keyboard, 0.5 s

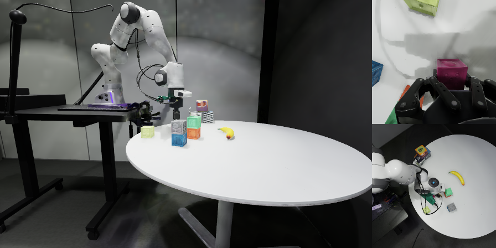R -53 213 935, 0 100 1, -10 -1 99, 54. Camera 245, 0 20 98, 100 0 0

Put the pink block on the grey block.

> d18 r100 s72 k1 e11 l1 x41
